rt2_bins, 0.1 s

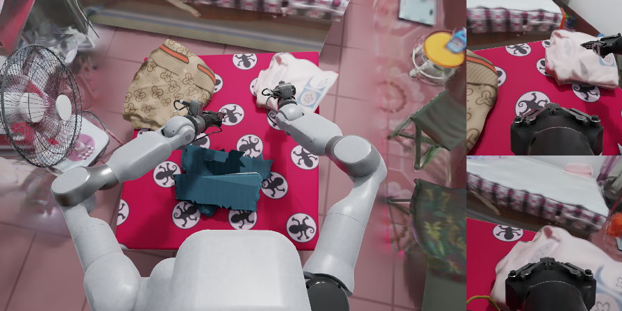R 805 -220 140, 84 0 -55, 13 -97 20, 0. L 650 12 144, 56 -48 -67, -48 -85 22, 0. Camera 79 -30 1277, 33 1 -94, 1 -100 0

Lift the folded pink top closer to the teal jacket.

0 132 125 124 130 127 125 255 128 128 128 128 128 128 255
